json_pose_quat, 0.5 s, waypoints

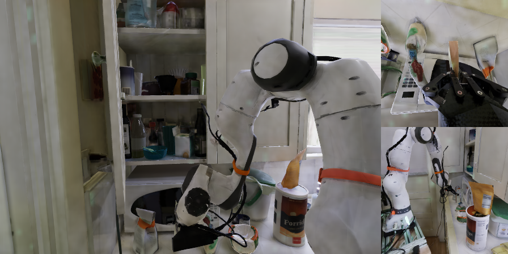R 562 80 131, 73 -23 -64, 30 95 0, 16. Camera -80 413 598, 85 -51 -10, -52 -86 -1
{"arm": {"position": [0.562, 0.080, 0.131], "rotation": [0.418, 0.138, 0.896, -0.064], "gripper": 0.016}}

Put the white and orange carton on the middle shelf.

{"arm": {"position": [0.559, 0.093, 0.310], "rotation": [0.419, 0.137, 0.896, -0.064], "gripper": 0.000}}
